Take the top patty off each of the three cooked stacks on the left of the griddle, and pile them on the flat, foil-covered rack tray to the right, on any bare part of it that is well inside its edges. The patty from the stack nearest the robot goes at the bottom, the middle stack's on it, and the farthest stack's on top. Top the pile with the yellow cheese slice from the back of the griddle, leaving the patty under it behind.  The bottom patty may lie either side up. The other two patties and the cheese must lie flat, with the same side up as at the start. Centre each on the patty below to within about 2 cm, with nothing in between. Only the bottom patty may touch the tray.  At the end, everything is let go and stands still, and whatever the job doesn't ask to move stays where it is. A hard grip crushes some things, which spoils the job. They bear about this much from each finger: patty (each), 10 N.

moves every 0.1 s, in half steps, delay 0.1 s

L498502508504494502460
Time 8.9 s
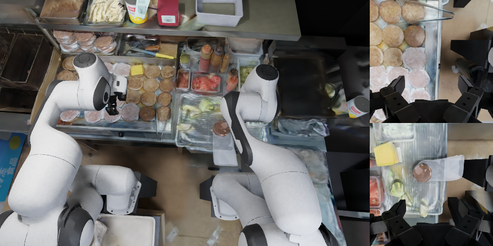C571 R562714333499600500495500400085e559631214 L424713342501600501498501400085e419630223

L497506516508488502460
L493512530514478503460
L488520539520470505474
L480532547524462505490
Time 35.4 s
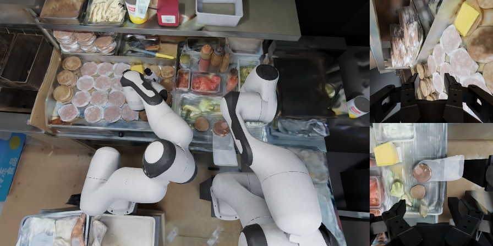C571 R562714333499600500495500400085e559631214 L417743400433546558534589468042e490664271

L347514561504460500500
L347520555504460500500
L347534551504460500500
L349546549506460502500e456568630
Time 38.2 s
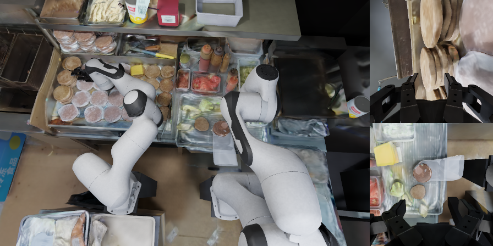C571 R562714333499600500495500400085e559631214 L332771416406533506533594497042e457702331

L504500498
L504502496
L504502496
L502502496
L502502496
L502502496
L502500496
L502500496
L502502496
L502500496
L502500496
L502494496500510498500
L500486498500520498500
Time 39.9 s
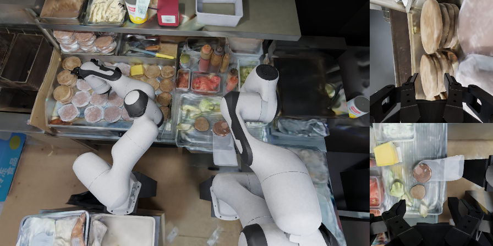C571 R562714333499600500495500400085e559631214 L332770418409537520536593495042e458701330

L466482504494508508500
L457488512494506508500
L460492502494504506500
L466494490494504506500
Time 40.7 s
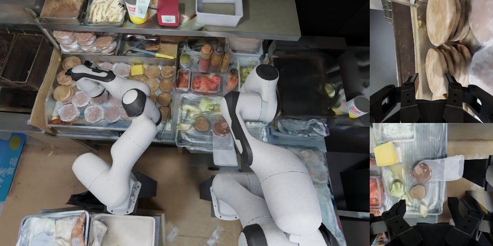C571 R562714333499600500495500400085e559631214 L326768413410537523537593494042e456700331

L492490464496504510500
L492488464496504510500
L492486462496504510500e521518489
L492486464498504510500
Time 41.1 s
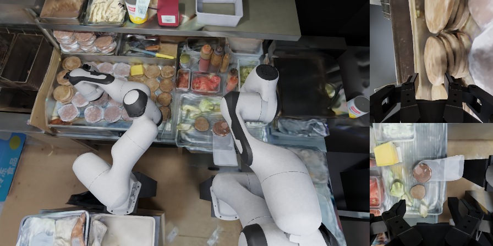C571 R562714333499600500495500400085e559631214 L325769408410538523537592493042e457700330

L490488463498502510500
L490488463498502510500
L493490474498502510500
L497490484500504510500
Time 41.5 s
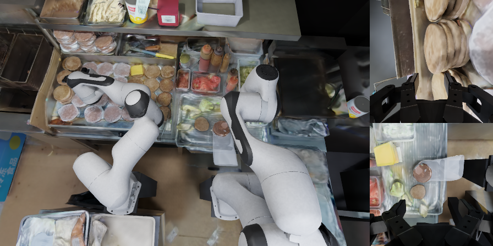C571 R562714333499600500495500400085e559631214 L324769402410538522537592492042e459700330

L508492490500504510500
L518492493500504510500
L524496503498504510500
L524500509498504510500
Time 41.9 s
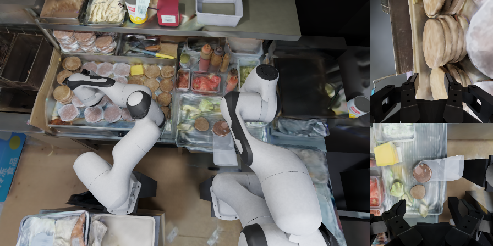C571 R562714333499600500495500400085e559631214 L325769400411538523538592492042e461700329

L519502513498502510500
L511506513498500510500
L504504508498500510500
L502506510498500510500
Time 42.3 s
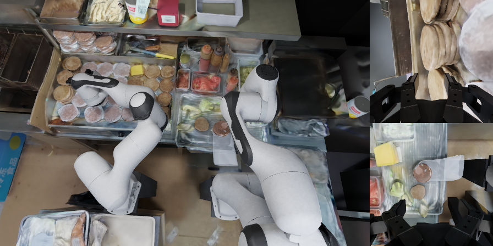C571 R562714333499600500495500400085e559631214 L330769401411538524537592492042e463700327

L501508512500500510500
L503510514500500510500
L505510516500500510500
L501506516497500512500
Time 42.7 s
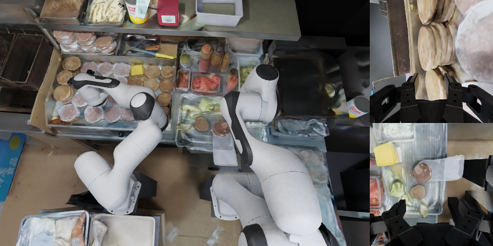C571 R562714333499600500495500400085e559631214 L331771401411539524538592492042e464700327

L497502516497500512500
L493500516499500512500
L491500516500502510500
L491500514500502510500
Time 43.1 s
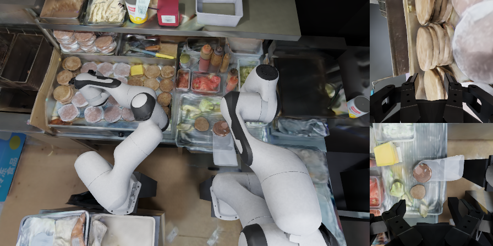C571 R562714333499600500495500400085e559631214 L332771401411538523538592492042e465701326

L491500514500502510500
L491500514500502510500
L493498512500502510500
L494494508500502506500
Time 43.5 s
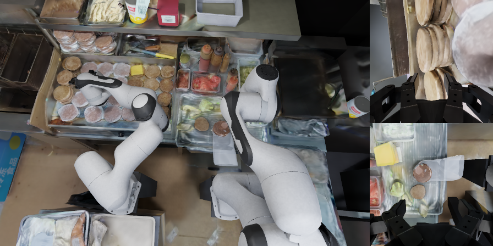C571 R562714333499600500495500400085e559631214 L331772402410536524535593492042e465703326

L498492504e498498500
L500492500
L502494498
L504498498
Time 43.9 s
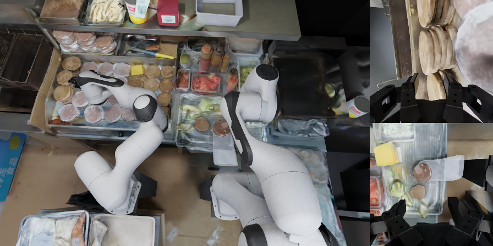C571 R562714333499600500495500400085e559631214 L330771403409533525532594491042e464706326

L504502496
L504504496
L504504494
L504504494
L504504494
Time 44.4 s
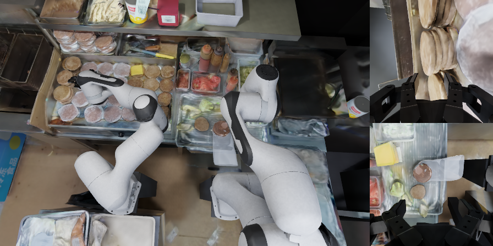C571 R562714333499600500495500400085e559631214 L331771404409533525532594491042e464706326

L502504494
L500504492
L498504492
L496504492
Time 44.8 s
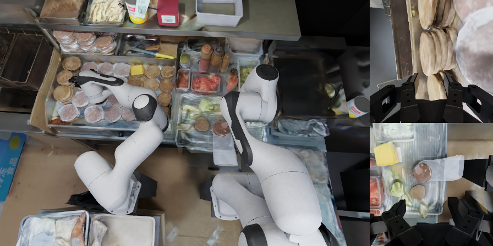C571 R562714333499600500495500400085e559631214 L331771404409534525533594492042e465704326

L496502496
hold
hold
hold
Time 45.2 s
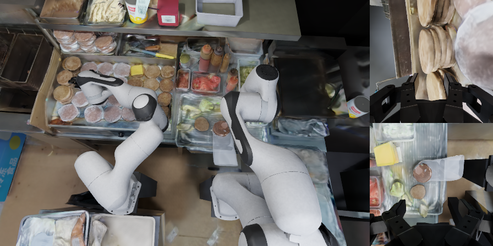C571 R562714333499600500495500400085e559631214 L331771403409535524534594492042e464704326

hold
L499496522
L500492540
L501488558
L501484572
L498484576
L497488570
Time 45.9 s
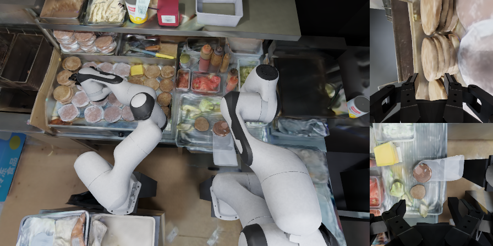C571 R562714333499600500495500400085e559631214 L331769408409534524533594493042e462702328

L497494558
L488498541
L483502527
L479504519
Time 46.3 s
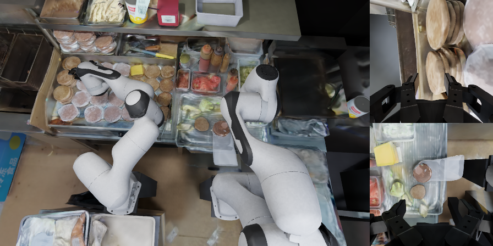C571 R562714333499600500495500400085e559631214 L331767415409535524534594493042e459699330

L479506515
L481508517
L483508519
L485508519
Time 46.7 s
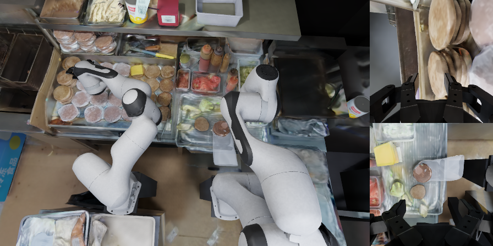C571 R562714333499600500495500400085e559631214 L327767416409535524534594493042e456699331

L487508517
L493510516
L495510514
L495510514
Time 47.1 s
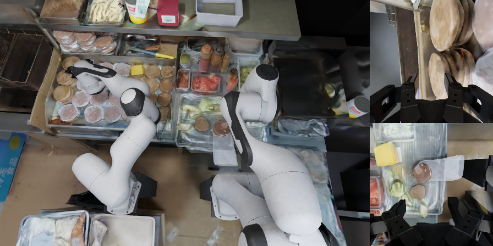C571 R562714333499600500495500400085e559631214 L326767417409535524534594493042e454699332

L495510514
L495510514
L495510512
L496508510
L496508508
L496506504
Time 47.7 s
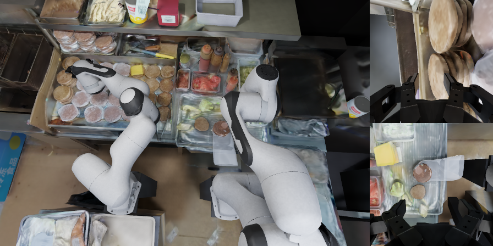C571 R562714333499600500495500400085e559631214 L326767418410535524534594492042e454699332

L498504502
hold
hold
hold
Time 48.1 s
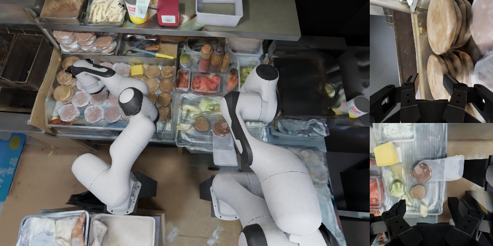C571 R562714333499600500495500400085e559631214 L325768418410536524535593491042e453700333

hold
L502496500
L502494498
L502494498
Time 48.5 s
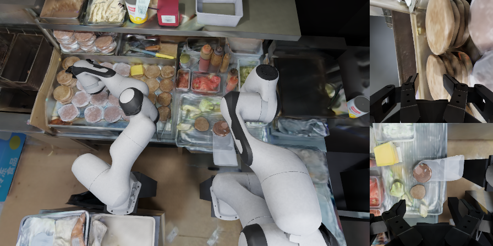C571 R562714333499600500495500400085e559631214 L325768419410535524534594491042e453700333

L502494498
L499494488
L497494478
L497494478
L495494470
L494494464
L494496462
L492496462
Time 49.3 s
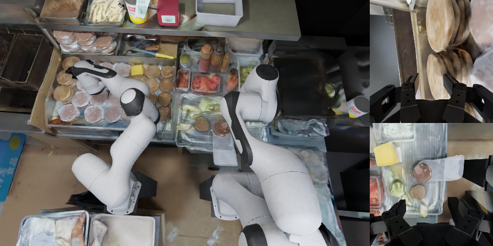C571 R562714333499600500495500400085e559631214 L325768417409535524533594490042e454701332

L494494462
L494494464
L496494468
L497494474
